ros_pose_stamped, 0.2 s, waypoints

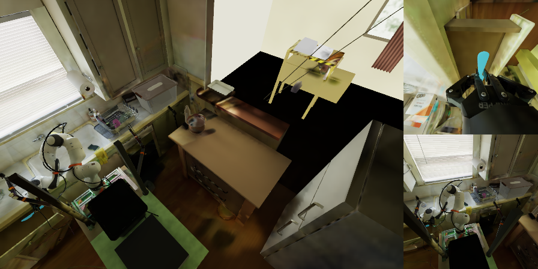R 193 478 -5, 6 51 -86, -100 -2 -8, 16. Camera -1226 -92 1649, 43 -48 -77, -74 -67 0
pose: {position: {x: 0.1931, y: 0.4777, z: -0.0054}, orientation: {x: -0.696, y: 0.667, z: 0.159, w: 0.212}}
gripper: {position: 0.0161}

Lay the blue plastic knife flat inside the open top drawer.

pose: {position: {x: 0.1752, y: 0.5402, z: -0.0381}, orientation: {x: -0.681, y: 0.671, z: 0.193, w: 0.222}}
gripper: {position: 0.0000}
